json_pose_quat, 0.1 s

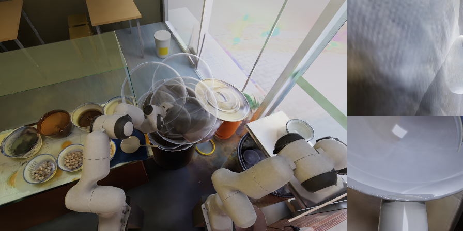R 160 -965 200, 9 -21 -97, -62 -78 11, 35. L 644 -6 50, 40 -42 -82, 51 -64 57, 76. Camera -154 -25 1219, 56 -2 -83, -2 -100 1
{"right": {"position": [0.160, -0.965, 0.200], "rotation": [0.083, 0.940, -0.322, 0.078], "gripper": 0.035}, "left": {"position": [0.644, -0.006, 0.050], "rotation": [0.276, 0.897, 0.321, 0.123], "gripper": 0.076}}

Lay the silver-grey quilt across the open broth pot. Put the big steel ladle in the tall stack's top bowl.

{"right": {"position": [0.166, -0.965, 0.187], "rotation": [0.076, 0.940, -0.320, 0.095], "gripper": 0.000}, "left": {"position": [0.628, 0.001, 0.035], "rotation": [0.263, 0.903, 0.324, 0.100], "gripper": 0.078}}
